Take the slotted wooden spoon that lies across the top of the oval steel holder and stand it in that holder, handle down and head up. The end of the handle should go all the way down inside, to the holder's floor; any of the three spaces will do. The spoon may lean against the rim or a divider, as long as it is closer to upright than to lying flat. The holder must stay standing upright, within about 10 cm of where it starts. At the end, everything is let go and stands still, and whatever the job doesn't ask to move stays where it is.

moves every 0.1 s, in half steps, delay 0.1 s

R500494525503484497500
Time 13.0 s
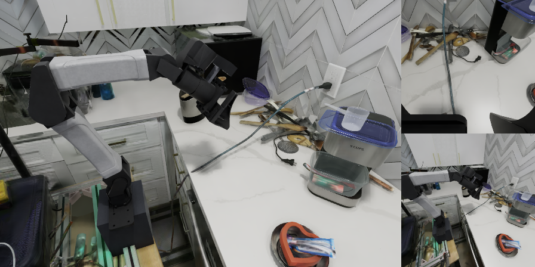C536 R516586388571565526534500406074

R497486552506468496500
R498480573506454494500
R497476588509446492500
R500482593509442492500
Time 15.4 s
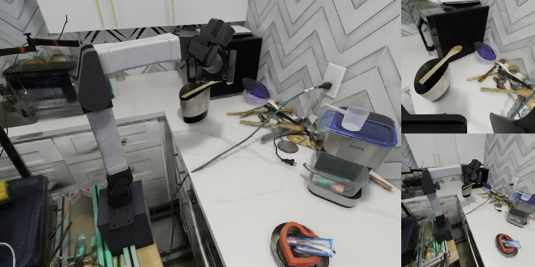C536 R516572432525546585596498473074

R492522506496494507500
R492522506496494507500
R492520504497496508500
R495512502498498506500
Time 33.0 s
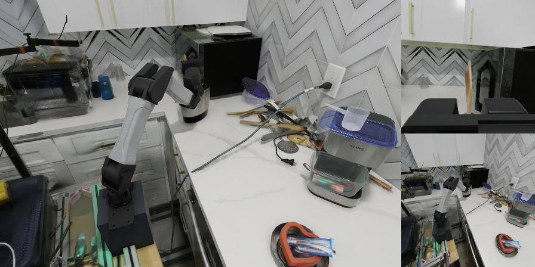C536 R484591507474477594597494525006

R501500498501498498540
R503500499500500500540
R503500499502500501537
R503498499502500501516
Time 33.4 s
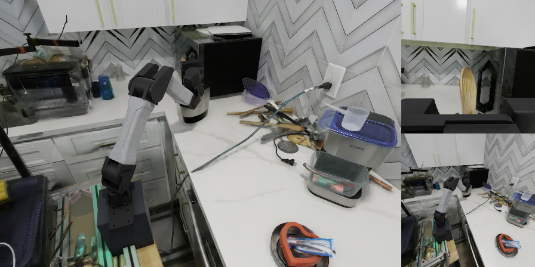C536 R483591507473477593596493526050

hold
hold
hold
R507494475497500501500
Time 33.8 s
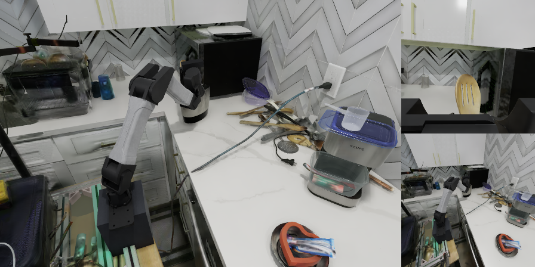C536 R484591507473476593596493526049

R514490448
R520478429492500499500
R521442420493500496500
R509416444499498491500
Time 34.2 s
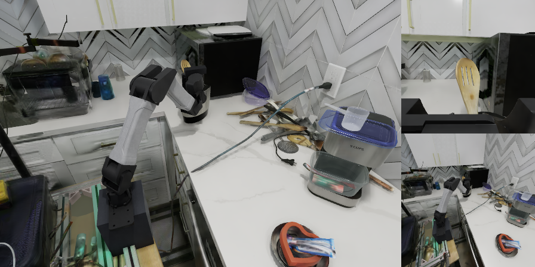C536 R487597498474483595597498526049

R507420449494498492500
R499442460487498494500
R497466461480498495500
R497476467482498496500
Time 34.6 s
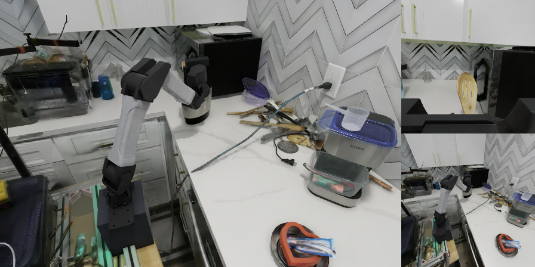C536 R489588491474487596596496526049

R500476470484498497500
R499478472486498497500
R496476473486498497500
R496466475491498497500
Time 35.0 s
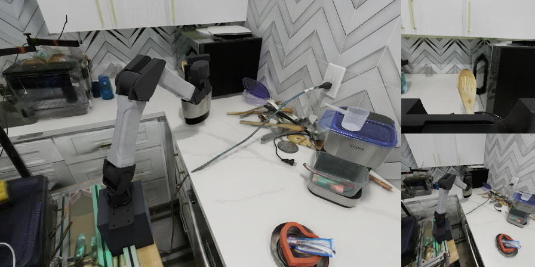C536 R491588488474495596597498526049

R495460477491498495500
R495456477494498494500
R497452478494500492500
R497450484499500491500
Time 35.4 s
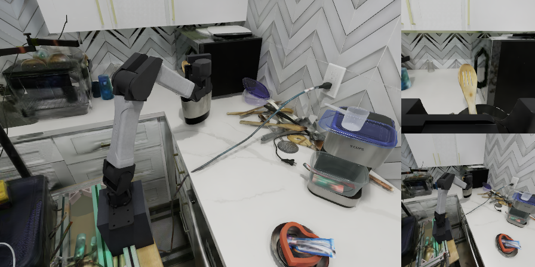C536 R491589485474501596596501526049

R497448490503500492500
R496450494504498493500
R495450496506498494500
R497448497507500492500
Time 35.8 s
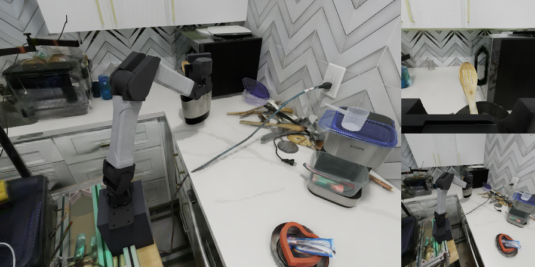C536 R491589484473503596596501527049

R497448497507500492500
R497452497507500492500
R499464497506500494500
R499484497
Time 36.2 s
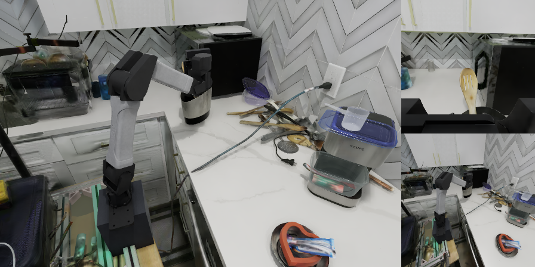C536 R490582484473500596596496527049

R500506500
R500514500
R500514500
R500514500
R500512500
R500512500
R500512500
R500512500
R500512500
R500512500
R500512500
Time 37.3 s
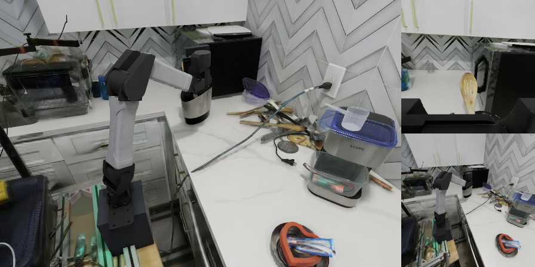C536 R490581484473500596596496527049

R502510501
R502508501
R501506503
R501506503
R501504503
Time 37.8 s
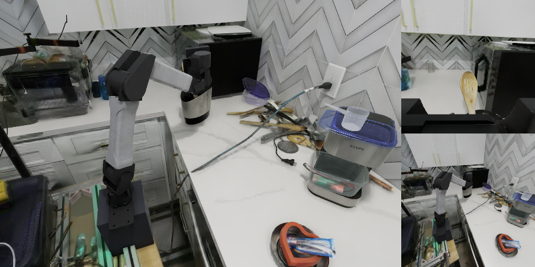C536 R490582484473500596596496527049

hold
hold
hold
hold
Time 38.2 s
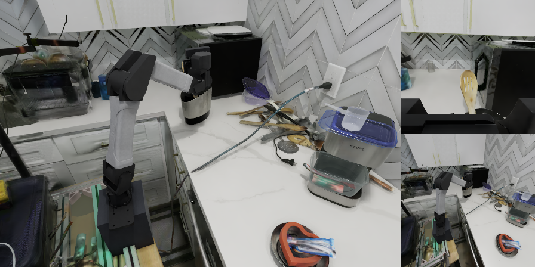C536 R490583484473500596596497527049

hold
hold
hold
hold
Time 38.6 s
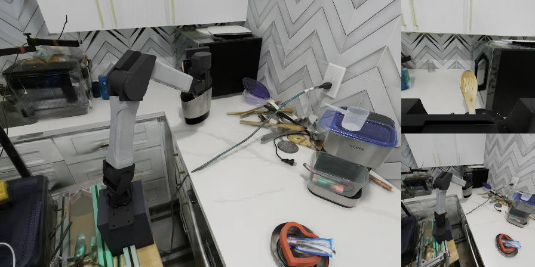C536 R490583484473500596596497527049

hold
hold
hold
hold
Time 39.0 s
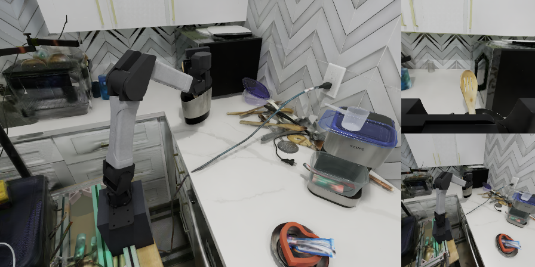C536 R490583484473500596596497527049

hold
hold
